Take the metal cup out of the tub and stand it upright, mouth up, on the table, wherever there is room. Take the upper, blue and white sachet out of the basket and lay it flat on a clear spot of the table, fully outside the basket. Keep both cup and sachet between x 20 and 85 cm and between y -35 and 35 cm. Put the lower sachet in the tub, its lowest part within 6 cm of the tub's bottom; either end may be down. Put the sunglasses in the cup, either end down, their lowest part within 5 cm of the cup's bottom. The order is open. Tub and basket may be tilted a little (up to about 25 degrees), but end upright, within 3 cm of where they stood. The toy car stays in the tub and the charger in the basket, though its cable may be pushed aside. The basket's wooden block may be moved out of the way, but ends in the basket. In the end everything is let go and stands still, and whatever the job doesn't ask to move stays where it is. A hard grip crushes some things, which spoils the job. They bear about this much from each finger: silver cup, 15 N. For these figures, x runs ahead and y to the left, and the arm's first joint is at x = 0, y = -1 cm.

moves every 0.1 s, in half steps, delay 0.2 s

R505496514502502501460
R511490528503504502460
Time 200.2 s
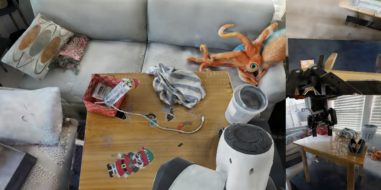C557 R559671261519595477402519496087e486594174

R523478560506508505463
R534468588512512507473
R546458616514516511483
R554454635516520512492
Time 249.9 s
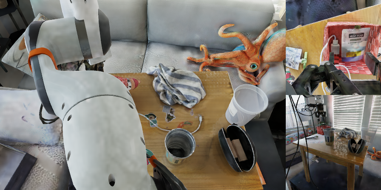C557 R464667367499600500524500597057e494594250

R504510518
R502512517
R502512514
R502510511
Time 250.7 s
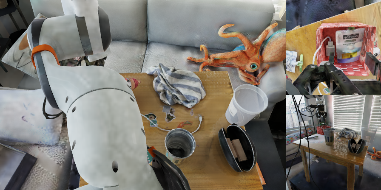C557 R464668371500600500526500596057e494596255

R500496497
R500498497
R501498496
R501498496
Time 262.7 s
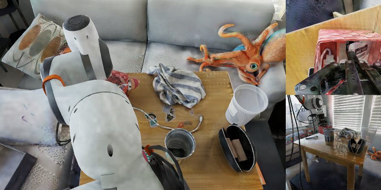C557 R463690375503599512525488596008e494597255

R498536513500504500524
R496546515499502502515
R495538514499500502506
R494528511
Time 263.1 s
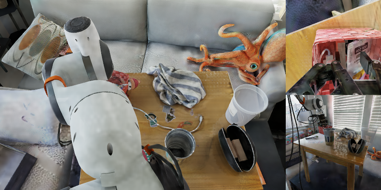C557 R464691376504599512530487595043e493597256

R493518510
R494512508
R494512508
R494512508
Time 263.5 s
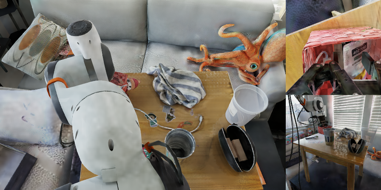C557 R464694376504599512530487594046e494598257

R494510508
R495508506
R495504506
R497500508
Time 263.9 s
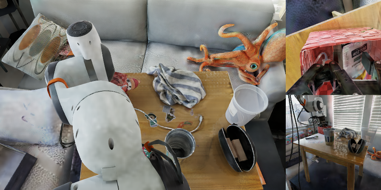C557 R464695377504599512530487595046e493598257

R498498506
R499498504
hold
hold
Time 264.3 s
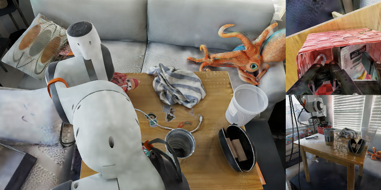C557 R464696377504599512530488595046e493599258

hold
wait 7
R500496500501500498492
R502496504501500498492
R501494506504500498486
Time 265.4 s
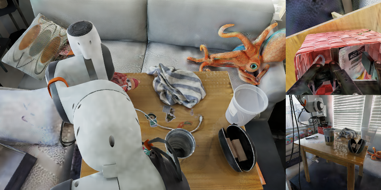C557 R464696378504599512530487595045e493599258

R502494507506502499492
R501492508507502498486
R501492508508502499492
R500492507508500499471
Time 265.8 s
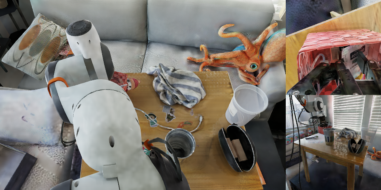C557 R464695378505599513530486595029e493599258

R500492507507500500473
R499492504506500499473
R498494503504500501474
R499496502504500501475
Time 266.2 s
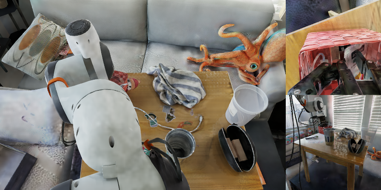C557 R464694379506599514530485594025e493599258

R497496500504500501476
R497496500
R497496500
R497496500
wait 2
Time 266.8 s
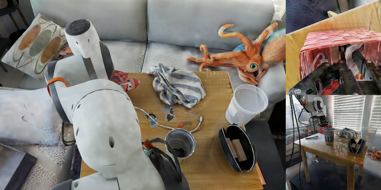C557 R464694380505599515529484594023e493599258

R502500494
R505500494
R505500494
R505500496
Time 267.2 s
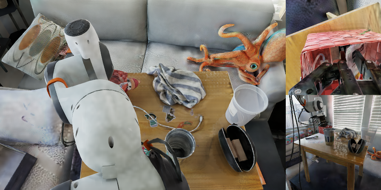C557 R464694380505599516529483594023e493599258

R504502498
hold
hold
hold
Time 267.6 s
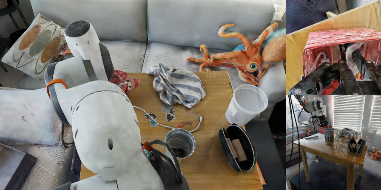C557 R464694380505598517529483594023e493598257

hold
R501492498501500506490
R501484496502500511490
R502472494505500524490
R502462491508500536490
R504454491510498550490
R506450489515496561490
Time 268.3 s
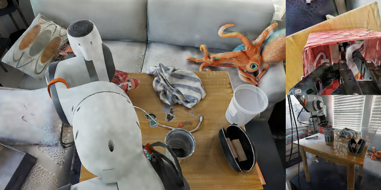C557 R464692380500598518532483593023e494597256

R501446488517496565490
R498442489517496565490
R490438490515496554490
R481434496514496545490
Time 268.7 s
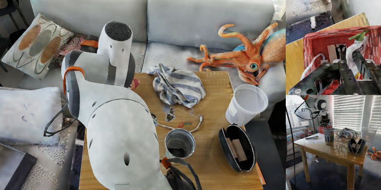C557 R465685380471593524537487592022e498593250

R469428502511496528490
R459424505507494518490
R462412501503494510490
R464400501500494507490
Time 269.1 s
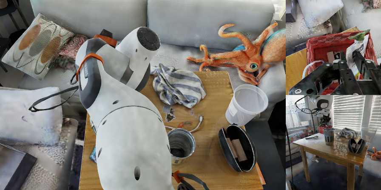C557 R465677380454583531541489591022e500591245

R476402502498496506490
R483410502498496506490
R489440502496496505490
R493466502495496504490
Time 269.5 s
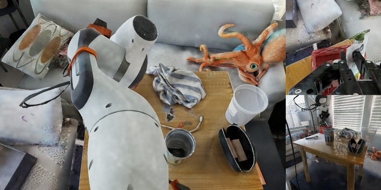C557 R461665380452582532540488591022e499590242

R496484502495496504490
R498490503495496504490
R498490503496496502490
R498490503496496502490
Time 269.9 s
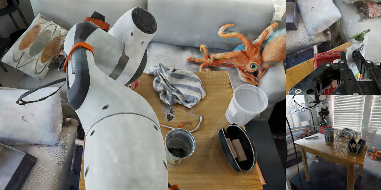C557 R460661380452581532540487591022e499589240

R496492505
R495494506
R494498508
R495502506
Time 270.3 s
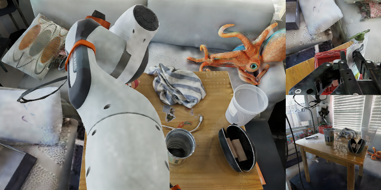C557 R461659379451582531539489591022e499589241

R496504505
hold
hold
hold
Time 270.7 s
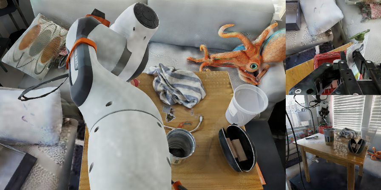C557 R460659380450581530538490592022e499590242

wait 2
R501480498
R501462498
R515430494
R528404489
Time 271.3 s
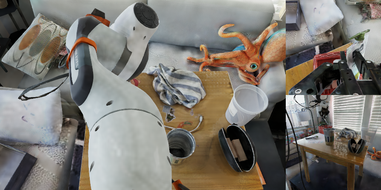C557 R460659381450581530538490592022e499590242

R566406479501504506490
R597418470502508511490
R623446462501510516490
R634466458501508518490
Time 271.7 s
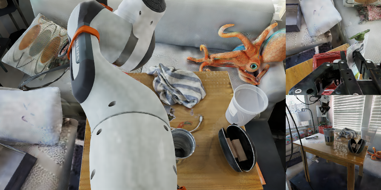C557 R465647380450581531539490591022e500589240

R636480454504506518490
R633488452506506519490
R629490451506506519490
R625488449507506518490
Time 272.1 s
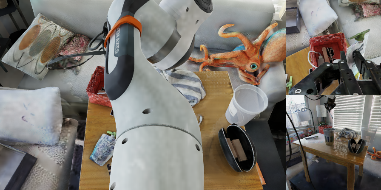C557 R486641377446577533545494589022e503588236

R624488450507506518490
R624486450507508518490
R625488453508508519490
R625488456508508519490
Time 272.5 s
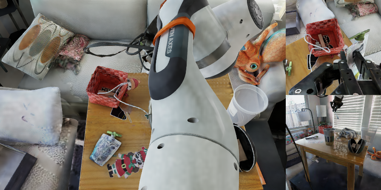C557 R508640371442573536549497587022e506588234

R625488459508506519490
R628490466508506519490
R630492472510504517490
R633492479510504517490
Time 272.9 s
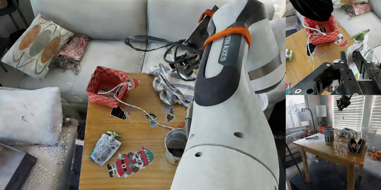C557 R528640363438568539554500584021e511588233

R635494483510504517490
R636494484510504517490
R638494486510504517490
R640496487508504516490
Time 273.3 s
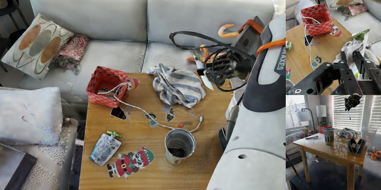C557 R549640357435563542557504582021e518590235

R641496488509504514490
R641496488509504514490
R640500490509504514490
R640506490509504514490
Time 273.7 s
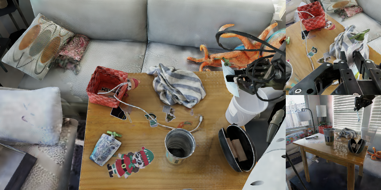C557 R569640352433558546560507579021e528596239

R606540499510502510490
R572570507508500506490
R535596516508498503490
R510604520507496500490
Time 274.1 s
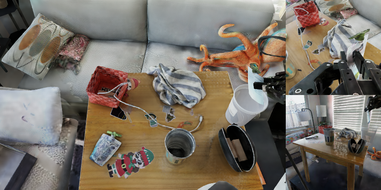C557 R588644347431553549563510577021e540604243

R506594519507498500490
R502586517507502498490
R501572516506504495490
R500560513506504495490
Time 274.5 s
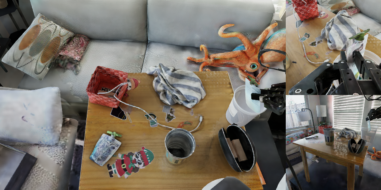C557 R591659348428551547560512579021e545609245

R499552512506504495490
R500548510505504494490
R500536510505504494490
R500526510505504494490
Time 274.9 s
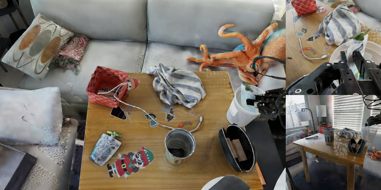C557 R591667348428550548560512579021e546610246

R501516508505504494490
R503512510505504494490
R503510510505504494490
R501510508504504495490
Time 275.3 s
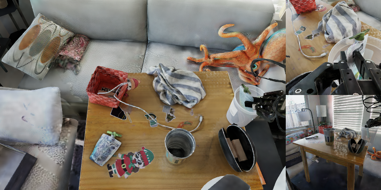C557 R591670348428550548560511579021e546611247

R500508507
R498502506
R498496503
R497494500
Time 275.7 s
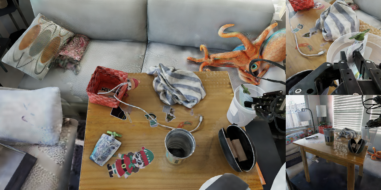C557 R591672349429551549561509579021e546610247

R497494498
R498494499
R498494499
hold
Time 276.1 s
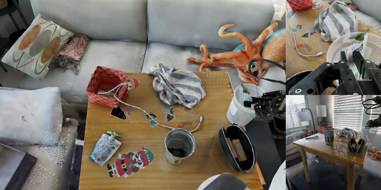C557 R591672350430551550562509578021e545610247

hold
hold
hold
hold
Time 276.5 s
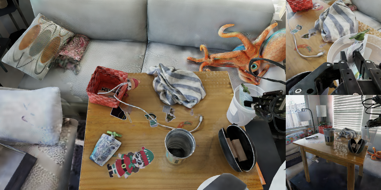C557 R591671349430551550562509578021e545609247

R502500504500498500514
R504500505500498500513
R504500505500498500513
R504500505500498500506
R504500505
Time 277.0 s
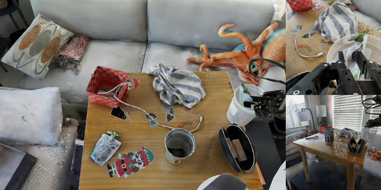C557 R591671349430551550562509578031e545609247

R504500505
R504500505
R504500505
R505502504
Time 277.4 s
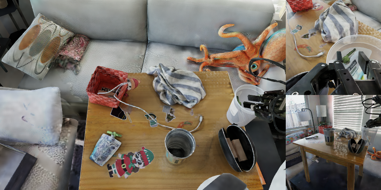C557 R591671350430551550562508578034e545609247

R503504502
R502504501
hold
hold
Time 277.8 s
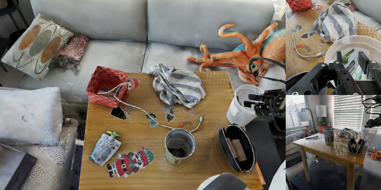C557 R591671350430551550562508578034e545610247

hold
R500498497
hold
hold
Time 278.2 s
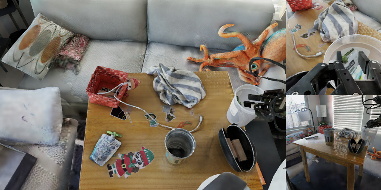C557 R591671350430551550561508579034e546611248

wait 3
R500482497
R500466497
R498432499
R498406499
R463400510494496488491
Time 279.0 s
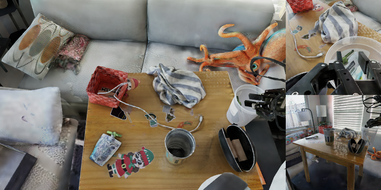C557 R591669350429551549561509579034e545610247

R428404519490492477491
R386436530483486465494
R357466538478482456500
R346490542477482450500
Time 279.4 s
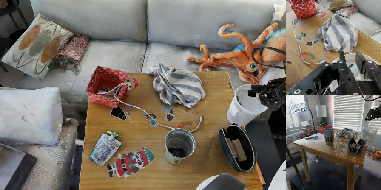C557 R587656352430555546559508580025e542608247

R343506540478482449500
R348512534480482450500
R352512527481482451500
R356512525481482451500
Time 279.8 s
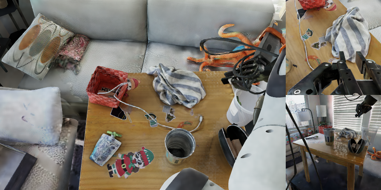C557 R565652360440575529550506586025e529601249

R359512525481482451500
R358514526482482454500
R358516529485482456500
R361518533489484464500
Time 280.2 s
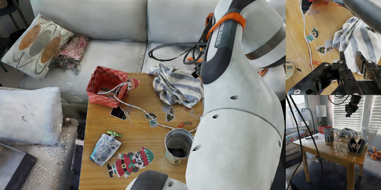C557 R543653366457589514542506591025e518597250

R363520537493488470500
R366520542495490474500
R368524546495490476500
R366528552495490476500
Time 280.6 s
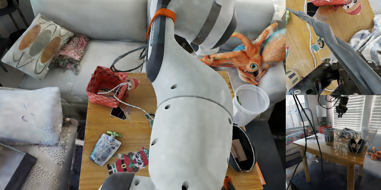C557 R520656371473596503536507593025e510597253

R364530558496488479500
R363530560496488479500
R361530559493488480500
R368526554493488480500
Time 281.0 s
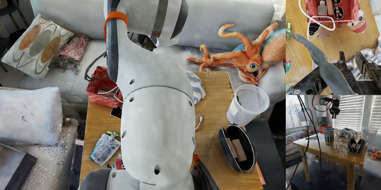C557 R499659376484599498532507594025e503599259

R373524553492488481500
R398518546494490485500
R419514542496492489500
R452508531499494494500
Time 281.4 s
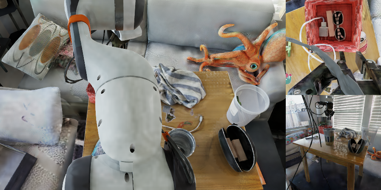C557 R479663382494600493529509595025e496608269

R475502524501494496500
R486496515
R490494507
R486494505
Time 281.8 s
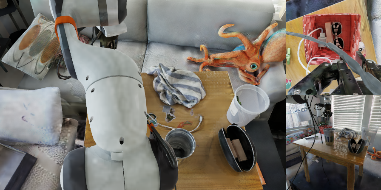C557 R473665386497600491528510595025e492616276

R486496502501494498500
R487498500
R492500501
hold
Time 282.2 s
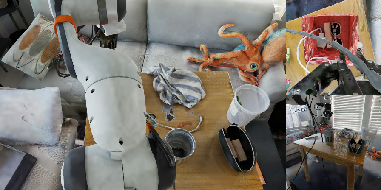C557 R472665387497600491528509596025e491618277

R504502501
R507502500
R506500499
hold
